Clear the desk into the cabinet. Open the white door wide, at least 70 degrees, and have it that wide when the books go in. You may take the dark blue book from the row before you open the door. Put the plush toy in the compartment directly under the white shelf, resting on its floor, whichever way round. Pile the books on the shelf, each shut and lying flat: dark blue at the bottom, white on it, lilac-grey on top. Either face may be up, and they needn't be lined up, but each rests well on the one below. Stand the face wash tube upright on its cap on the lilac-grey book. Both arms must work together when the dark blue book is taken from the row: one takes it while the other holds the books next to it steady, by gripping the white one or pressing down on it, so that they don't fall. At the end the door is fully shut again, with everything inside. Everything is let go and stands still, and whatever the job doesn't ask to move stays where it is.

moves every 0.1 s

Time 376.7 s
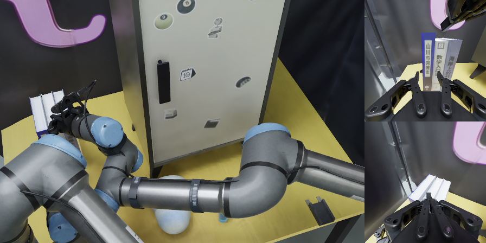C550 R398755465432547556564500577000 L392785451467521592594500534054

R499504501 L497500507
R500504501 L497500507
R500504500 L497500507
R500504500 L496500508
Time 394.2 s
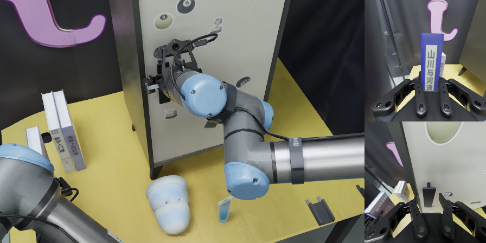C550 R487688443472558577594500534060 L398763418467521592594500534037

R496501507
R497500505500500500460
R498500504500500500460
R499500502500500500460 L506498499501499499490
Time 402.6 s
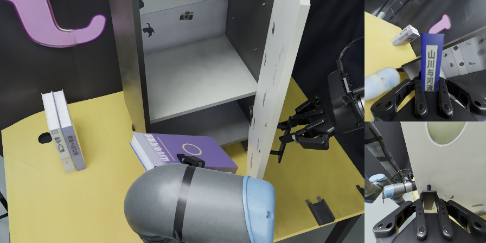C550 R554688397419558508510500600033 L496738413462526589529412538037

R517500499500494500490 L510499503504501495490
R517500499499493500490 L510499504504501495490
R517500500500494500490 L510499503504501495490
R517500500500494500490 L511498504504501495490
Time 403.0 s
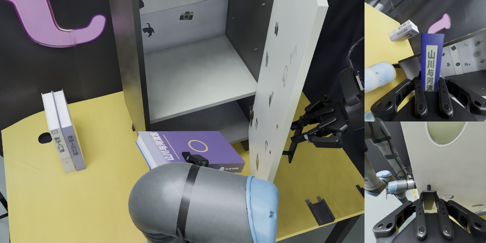C550 R560688396418557502502500600033 L500737414465524591524409533037

R516500500500494500490 L510499503504500496490
R516500500500494500490 L509498504504500496490
R516500501500494500490 L509499504505501495490
R516500501500494500490 L509498505505502495490
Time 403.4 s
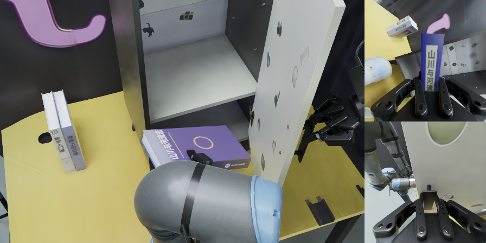C550 R566688397418557496495500600033 L503736415467520592519406528037

R516500502499493500490 L510498505505502495490
R516500502499494500490 L509498506504501496490
R516500502500494500490 L509498505504501495490
R513500502500496500490 L507499505503501496490
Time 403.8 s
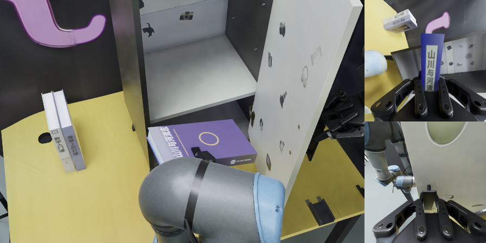C550 R572688397419557490488500599033 L507735417470517594513403522037

R513500502500495500490 L507498505504502496490
R514500502499494500490 L506498507504502497490
R516500503500494499490 L507498507505502496490
R514500503500494500490 L505498507504502497490
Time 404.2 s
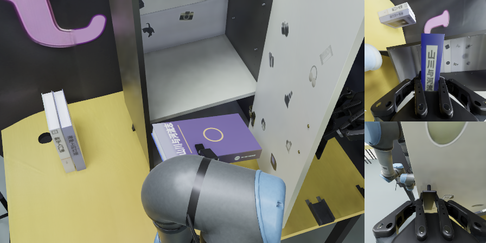C550 R577688398420557484481500598033 L509734419473514595509402517037

R512500503500495500490 L505499507504502497490
R511500502499495500490 L504499506503502497490
R509500502500496499490 L503499505503501497490
R509500502500497500490 L503499504502501498490
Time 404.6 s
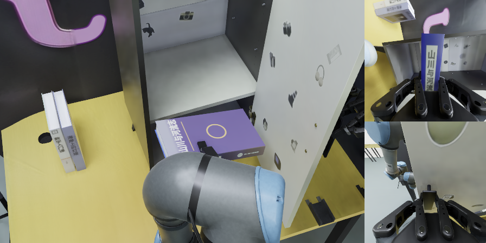C550 R581688399421558480476500597033 L511733421476511596506401512037

R508500502500497500490 L503499505502501498490
R508500502499497500490 L503500505502501498490
R507500502499497500490 L502499504502501498490
R506500501 L502500504502501499490
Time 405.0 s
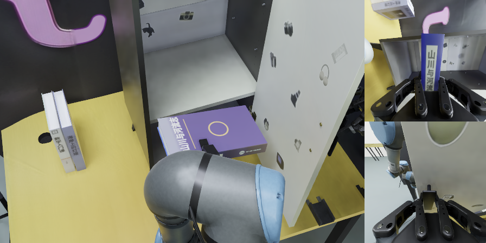C550 R584688400421557477472500596033 L512732422477509597504401510037

R505500501500498500490 L502500503502501499490
R505500501 L502500503
R505500501500498500490 L501500503501500499490
R504500501499498500490 L501500503501501499490
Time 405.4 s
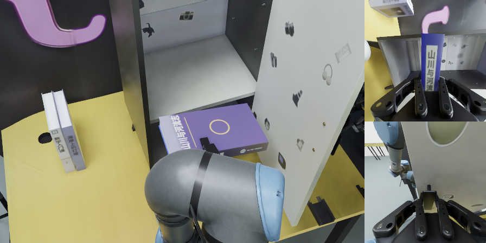C550 R585688401422558476470499595033 L513732423478507597503400508037

R504500501 L501500502
R503500500 L501501502501501499490
R503500500500499500490 L500501501
R502500500 L500501502
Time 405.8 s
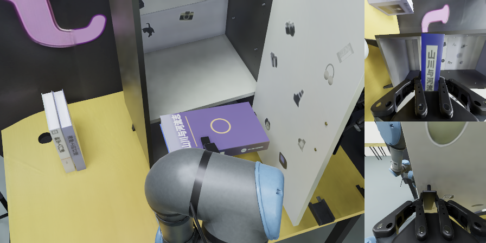C550 R586688401422558475469500595033 L514732424479506598502400507037

R503500500 L500500502501500499490
R503500500499499500490 L501500502
R503500501 L501500502
R502500501499498500490 L501501502501500499490
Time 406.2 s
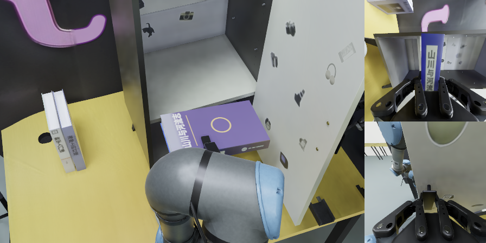C550 R587688402422557474468500595033 L514731424479505598501400505037

R502500500 L501501502
R503500500
R503500501 L501500502501501500490
R503500501500499500490 L501500502
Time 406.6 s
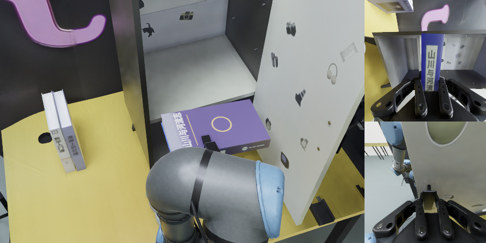C550 R588688402423557473467500594033 L514731425480504598500400504037

R503500501 L501500502
hold
hold
hold
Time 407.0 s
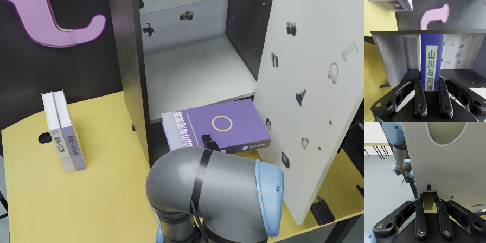C550 R589688402423557472466500594033 L515731425480503598500400503037

hold
L498501506
L497501512501499499490
L495501517
L495501516
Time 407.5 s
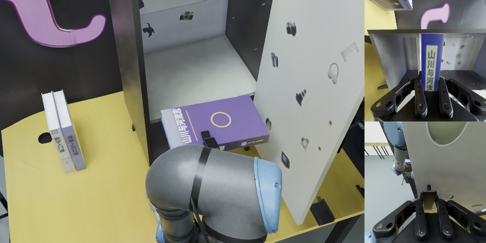C550 R589688402423557472466500594033 L514731429480503598499400503037

L495501516
L496500516501499501490
L495501516
L495501516
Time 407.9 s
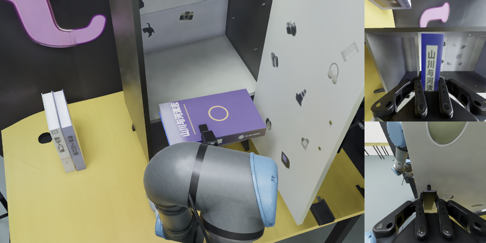C550 R589688402423557472466500594033 L512731435479502598500400502037

L494500516500498500490
L495500516
L494500515501498500490
L495501516
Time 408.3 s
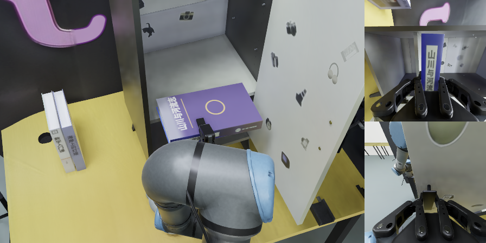C550 R589688402423557472466500594033 L511731440477501597500400501037

L496501516501498500490
L495501516
L495501515
L495501516500498500490
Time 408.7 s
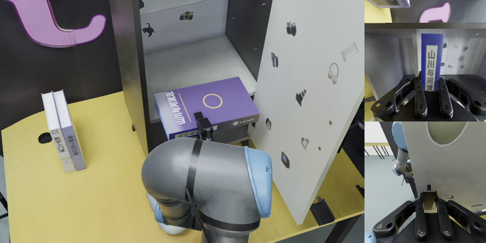C550 R589688402423557472466500594033 L510731446475501597500400501037

L495501516
L495501516500496500490
L496501516
L495501516500497500490
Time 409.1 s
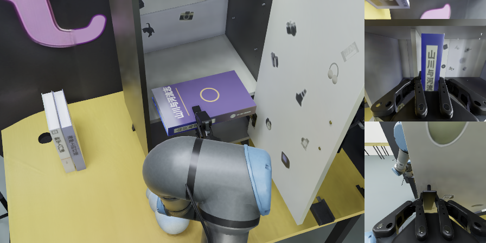C550 R589688402423557472466500594033 L508732452472500596500400500037

L496503515500498500490
L495505515500497500490
L495507515500497500490
L495507515500497500490
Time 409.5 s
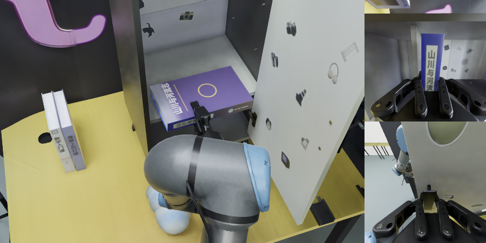C550 R589688402423557472466500594033 L507733457469500595500400500037

L496505511
L498505506
L499505501
L499506500
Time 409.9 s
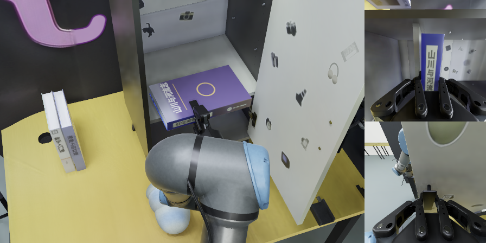C550 R589688402423557472466500594033 L507735460467500595500400500037

L499504500
L499504500
L499504501
L499503500500499500517
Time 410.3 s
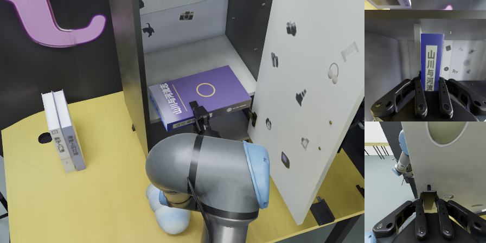C550 R589688402423557472466500594033 L506736460467500595500400500037

L500503500500499500517
L500502500500500500517
L500501500499500500513
hold
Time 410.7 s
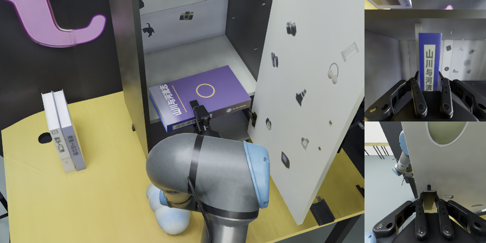C550 R589688402423557472466500594033 L506736460467500594500400500054

hold
L503500494500501500500
L505500489500502500500
L507500485499503500500
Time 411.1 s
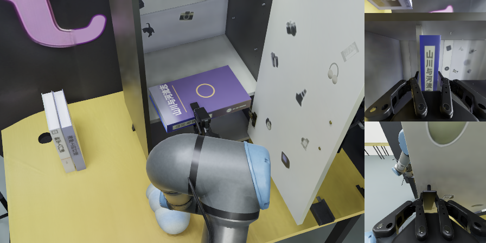C550 R589688402423557472466500594033 L507737457468501595500400501054

L507500485499503500500
L507500486
L506500485499502499500
L506500485499503499500
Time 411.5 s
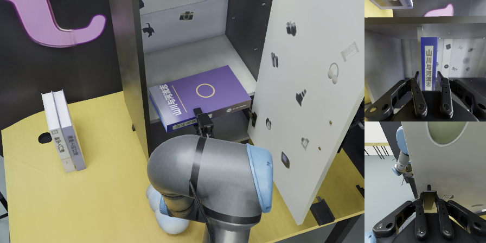C550 R589688402423557472466500594033 L509737452471502596499400502054

L506500484499503499500
L507500485499503500500
L506499486
L504500491492502522500
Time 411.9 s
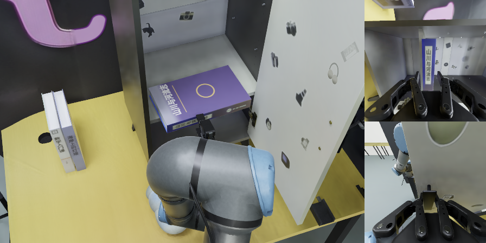C550 R589688402423557472466500594033 L511737447474503597501400504054

L502500497487502543500
L500500500482502559500
L499499500482502559500
L499501500482502559500
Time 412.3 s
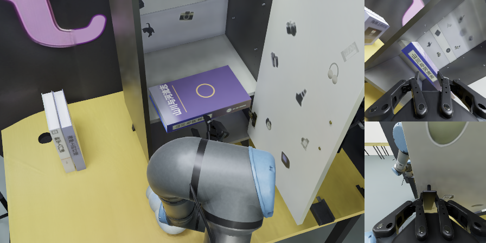C550 R589688402423557472466500594033 L512737446474504597564426520054

L499500500482502560500
L500500500482502559500
L499501501482502559500
L505501504486501537522
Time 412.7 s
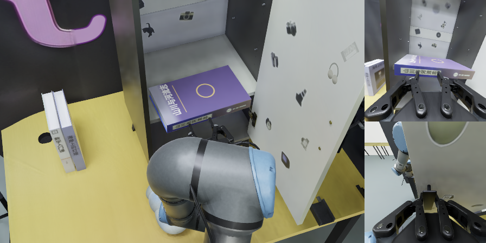C550 R589688402423557472466500594033 L512737446474504597596493526054

L510500507491500515522
L514500508495498498522
L514499508495498498510
L514499508495498498500
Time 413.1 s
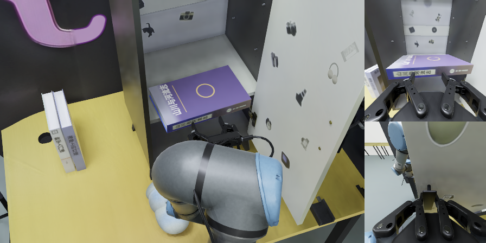C550 R589688402423557472466500594033 L516737449473510596596500528076

L513499508495498499500
L506500510497496499500
L499500511499493500500
L494500513500494500500
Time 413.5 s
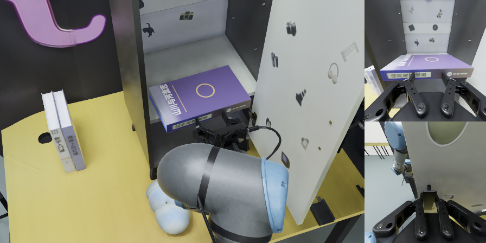C550 R589688402423557472466500594033 L518737452467513594594500533076

L495501514
L495501515
L494501516
L493502515
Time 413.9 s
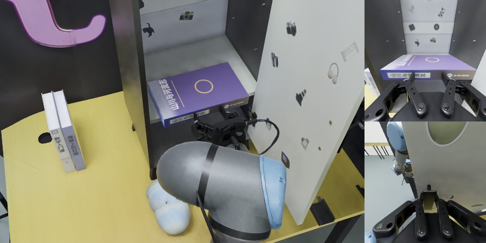C550 R589688402423557472466500594033 L517737457466513593594500534076

L493502515
L493502515
L493502515
L493502515
